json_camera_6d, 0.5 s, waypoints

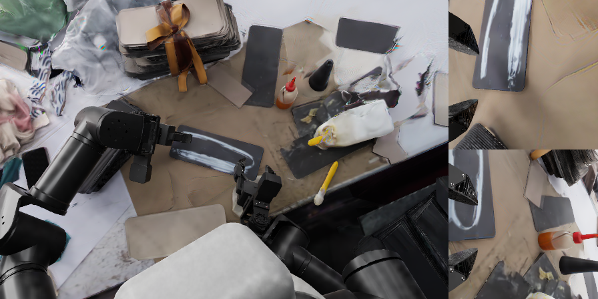R 94 41 992, 10 -61 79, 95 31 11, 65. L -145 -45 1016, 24 0 97, -95 -22 23, 65. Camera 1023, 0 -23 -97
{"right": {"position": [0.094, 0.041, 0.992], "rotation": [0.310, -0.731, -0.608, 0.945, 0.306, 0.113], "gripper": 0.065}, "left": {"position": [-0.145, -0.045, 1.016], "rotation": [-0.217, 0.975, 0.055, -0.947, -0.224, 0.229], "gripper": 0.065}}

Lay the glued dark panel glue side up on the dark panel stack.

{"right": {"position": [0.093, 0.045, 1.001], "rotation": [0.305, -0.735, -0.606, 0.947, 0.302, 0.111], "gripper": 0.065}, "left": {"position": [-0.143, -0.045, 1.023], "rotation": [-0.216, 0.975, 0.056, -0.948, -0.223, 0.228], "gripper": 0.065}}
